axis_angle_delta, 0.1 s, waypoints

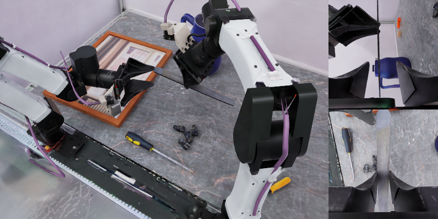R 278 -30 198, 1 57 -82, 100 -4 -2, 24. L 249 83 178, 32 -95 -3, -5 2 -100, 58. Camera -205 -227 716, 54 31 -78, 50 -87 0

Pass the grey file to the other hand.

right rotation: -0.84 -0.53 -0.11 0.7; gripper: 0.0
left position: -0.2 -0.4 0.9; rotation: -0.31 -0.78 -0.54 2.1; gripper: 5.8
